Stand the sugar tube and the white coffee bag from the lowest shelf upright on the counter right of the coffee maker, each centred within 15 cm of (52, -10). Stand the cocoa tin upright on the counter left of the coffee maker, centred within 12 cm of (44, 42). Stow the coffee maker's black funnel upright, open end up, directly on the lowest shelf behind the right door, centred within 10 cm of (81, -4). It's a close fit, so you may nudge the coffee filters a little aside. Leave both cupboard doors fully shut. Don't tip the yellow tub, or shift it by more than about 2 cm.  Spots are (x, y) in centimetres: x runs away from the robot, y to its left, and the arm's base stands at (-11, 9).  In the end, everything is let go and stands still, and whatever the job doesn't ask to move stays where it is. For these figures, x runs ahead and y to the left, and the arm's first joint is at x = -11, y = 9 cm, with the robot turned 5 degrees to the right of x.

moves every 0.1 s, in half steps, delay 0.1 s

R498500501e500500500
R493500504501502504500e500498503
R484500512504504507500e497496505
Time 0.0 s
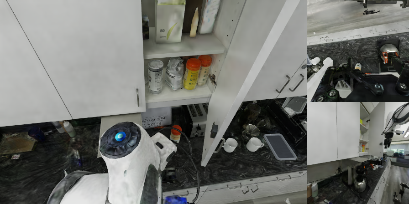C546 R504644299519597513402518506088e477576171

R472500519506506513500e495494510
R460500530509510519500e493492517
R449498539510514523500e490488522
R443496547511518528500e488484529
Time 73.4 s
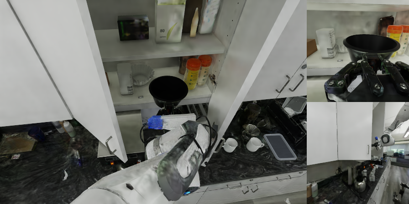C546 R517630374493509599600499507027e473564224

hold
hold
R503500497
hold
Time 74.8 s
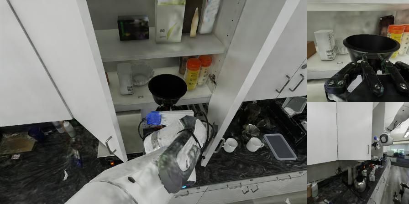C546 R515630379494509599600501506027e476565227

R501518608497500497490
R504520611
R503520604
R498522608499502498490
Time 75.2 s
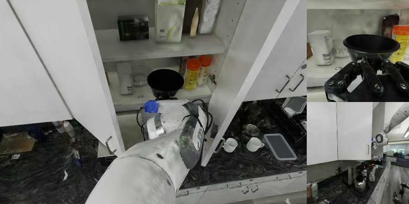C546 R514630392494510599600501506027e488566235

R494524612
R493524589
R493524589
R497526590496498495490
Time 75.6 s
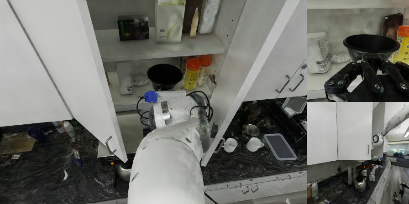C546 R513631404495509599600502505027e500571244

R496524596496500495490
R495524600498500494490e535562589
R493530599498500494490e525564590
R492538594496498493490
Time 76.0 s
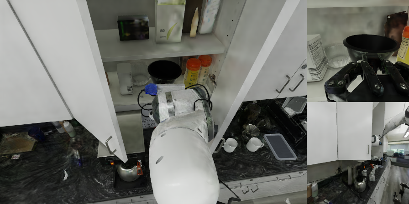C546 R514631415495510599600503505027e507577252

R495546576496498493490
R499552559496498493490
R500556543496498493490
R499556530498498491490
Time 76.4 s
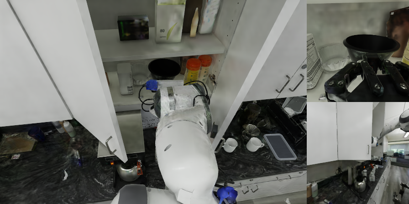C546 R514635424495510599600504504027e509584260

R494542521496498490490
R489528518499498490490e487512522
R486516515499496490490
R485510513499496490490
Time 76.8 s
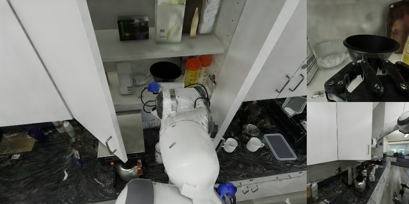C546 R516640426496511599600504504027e511586263

R484508512501496492521
R485510510499496493521
R485510508499496493521
R488510505499498496513
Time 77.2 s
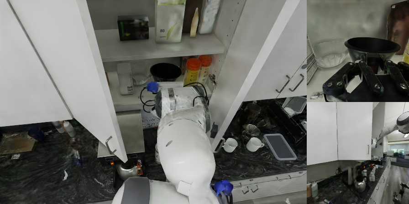C546 R514640427495511599600501505044e510587264

R496512501
R502512499
R504508499
R504506499
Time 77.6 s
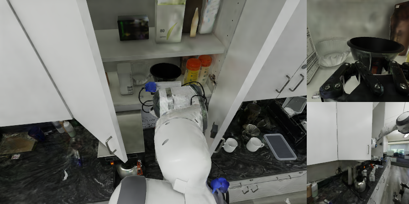C546 R513641427495511599600500505048e509587265

R502504499
hold
hold
hold
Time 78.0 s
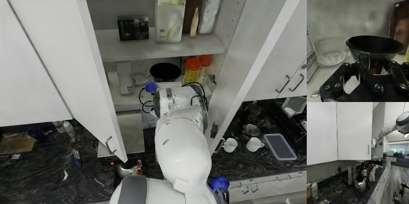C546 R514642427495512599600500505048e509587265

R496500469499498498500
R490502440
R489502433497498497500
R492488412497498497539
R494474396499500496539
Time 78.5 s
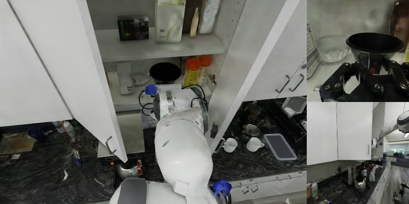C546 R513643424494513599600500506050e508585262

R494468393499500498536
R476468388498494501527
R460468387500488503518
R453476400500488503508
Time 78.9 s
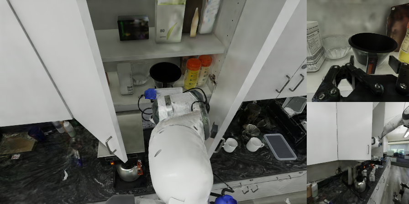C546 R513639413494513599600498507084e505577254

R434484415500482503500
R418488428500476503500
R412492439498472504500
R435496450497480503500
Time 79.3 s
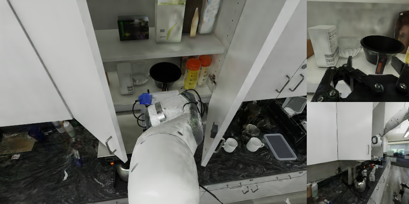C546 R503635405485511598599498516087e499572246

R445496455497482503500
R452496460498484504500
R453496461498484504500
R458498465497486503500
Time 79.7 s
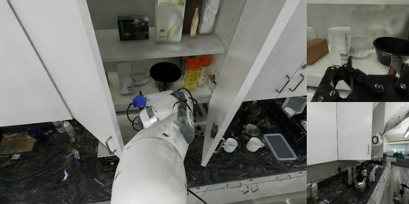C546 R495634402475511596597498525087e495570243

R464498465497488503500
R471498467497490503500
R481500472497492503500
R483500472497492503500
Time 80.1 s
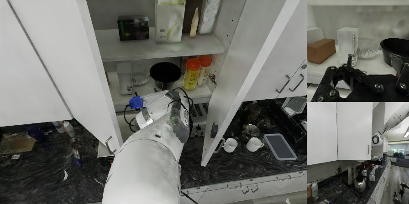C546 R490633400470511595595499530087e493569242

R483500475498492501500
R482500476500492503500
R479498476498492504500
R483500478497492503500
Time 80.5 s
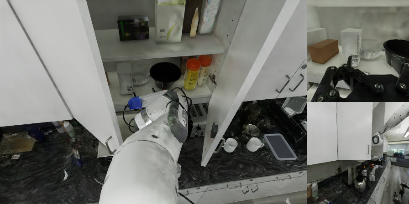C546 R487633400468510594594498533087e493569241

R489502478497494503500
R493502477
R494502478
R497504479
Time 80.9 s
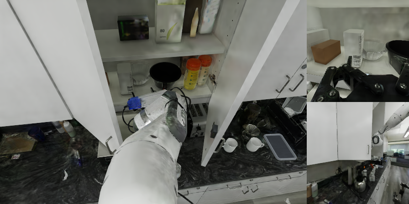C546 R486632399466509594594499534087e493569241

R497504479
R497502481
R498500486
R498500491
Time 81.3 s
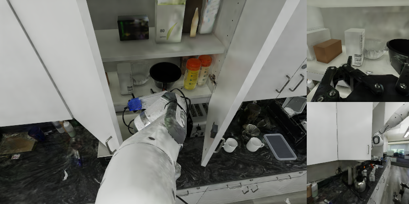C546 R486633397465510593594500535087e492568240

hold
hold
hold
R501500504
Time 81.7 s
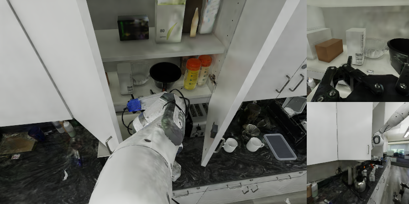C546 R485633396465510593593500536087e490568239

R501500504
R501500504
R501500504
R501500504
R501500504
R501500504
R498500507e504502505
R495496512e506504510
R488492523501498504500e507506518
R479490534502494506500e509510529
R469492546502492506500e509516540
R462498554501492504500e505520549
R456506559500490503500e499522557
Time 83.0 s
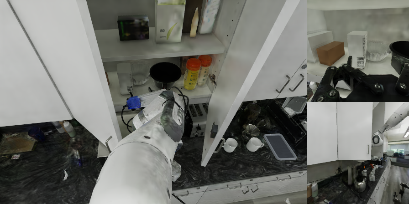C546 R483631399462508592593501538087e490568241

R452510563500490503500e492524560
R449514563500490500500e484526561
R449514560499490498500e479526558
R451514553499492496500e475524554
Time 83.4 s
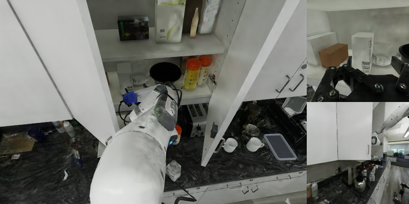C546 R476631406457507590590502543087e489571247

R459510547499492496500e474520544
R471506536500496494500e479516534
R483504526e486512523
R493502519
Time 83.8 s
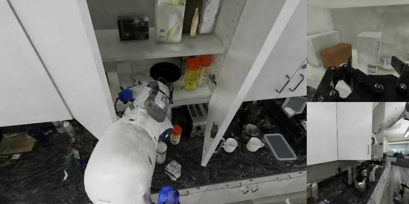C546 R470633410454508588589501546087e486573252

R498502515
R499502514
R498502513
R496502511
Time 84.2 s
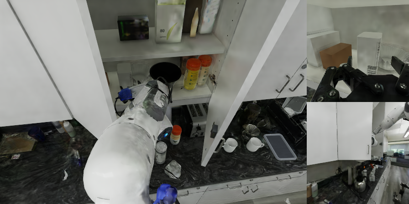C546 R470632411454508588589500546087e486573253

R495502510
R498504507
R501502504
R503502503
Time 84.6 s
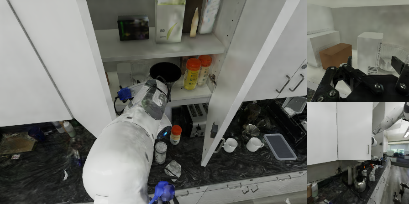C546 R469633412453508588588500547087e485574254

hold
hold
hold
hold
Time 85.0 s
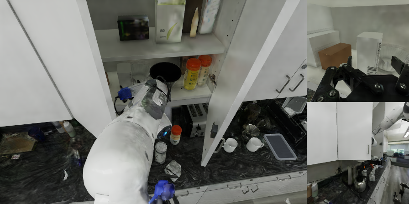C546 R469633413454508588588499547087e485574254

hold
hold
R491494526501502502500
R482490553504504502500
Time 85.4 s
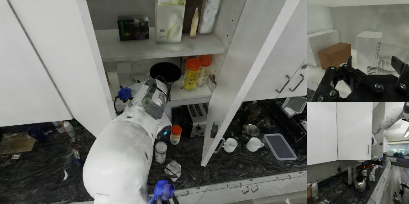C546 R469633413454509588589499546087e485574255

R474490571504506502500
R469498580503506503500
R469506580
R472508577
